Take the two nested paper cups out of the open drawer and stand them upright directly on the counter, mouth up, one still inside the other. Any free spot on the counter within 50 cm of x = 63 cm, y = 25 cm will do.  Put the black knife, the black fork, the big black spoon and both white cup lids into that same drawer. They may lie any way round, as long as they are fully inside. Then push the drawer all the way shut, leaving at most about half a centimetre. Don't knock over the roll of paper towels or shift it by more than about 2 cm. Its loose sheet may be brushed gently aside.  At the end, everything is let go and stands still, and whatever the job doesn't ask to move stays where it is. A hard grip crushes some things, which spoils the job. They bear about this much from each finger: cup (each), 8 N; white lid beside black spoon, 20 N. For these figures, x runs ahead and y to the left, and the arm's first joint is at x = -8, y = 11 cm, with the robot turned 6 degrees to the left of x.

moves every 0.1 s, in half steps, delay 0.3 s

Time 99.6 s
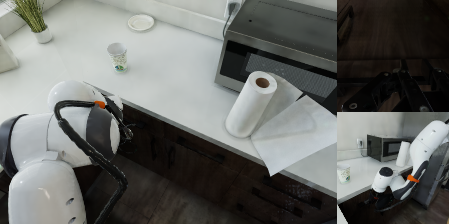C554 R440730406514593533411497546027e449592304

R524490520500502494500
R522490520500502494500
R519490515
R514490512
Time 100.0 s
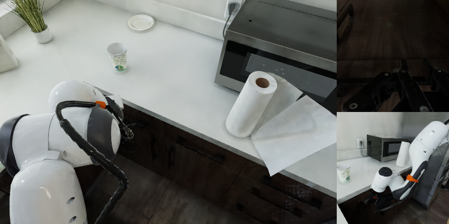C554 R440730407515593533412498547027e449593304

R512490511
R512490511
R512490511
R512490511
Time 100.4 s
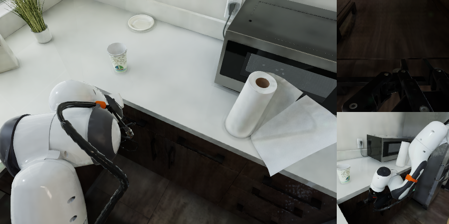C554 R441730408517593532412500547027e449594305

R512490511
R512490511
R512490511
R512490511
R512490511
R501488490
R489486470
R478472449502500499540
R467458428502500499540
R456422406502502500540
R451392393501502502540
R455370385501502502538
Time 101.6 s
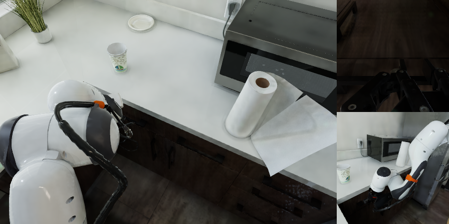C554 R441729407518593532412501547036e448592304

R462362381500504502528
R471384385498506501519
R473410394496506501509
R481452411495506503500
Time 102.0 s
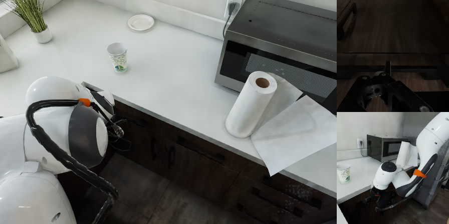C554 R435715401517592535411500545074e446582296

R486482426495504503500
R489502437495504503500
R491510446495502503500
R489508452495502503500
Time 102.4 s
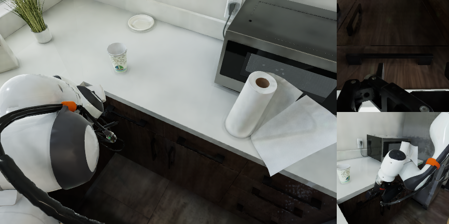C554 R432701394518592535411500546088e447571285

R489506454
R489504460
R491502469
R495502480
